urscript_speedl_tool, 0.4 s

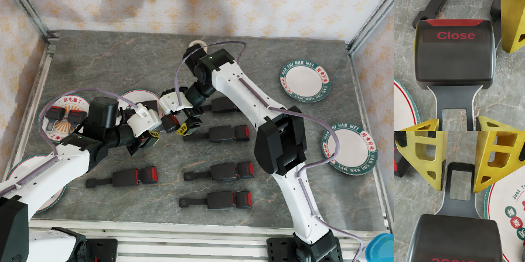R -55 734 352, -64 68 -36, -57 -10 82, 80. L -107 737 317, 66 64 40, 51 2 -86, 21. Camera 839, 2 92 40, 100 -2 0

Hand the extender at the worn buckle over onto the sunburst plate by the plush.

speedl(in_tool([-0.008, -0.037, -0.084, 0.04, 0.01, -0.11]), a=5) # right
rq_move(38) # right
speedl(in_tool([-0.075, -0.025, -0.074, 0.35, -0.07, -0.38]), a=5) # left
rq_move(255) # left
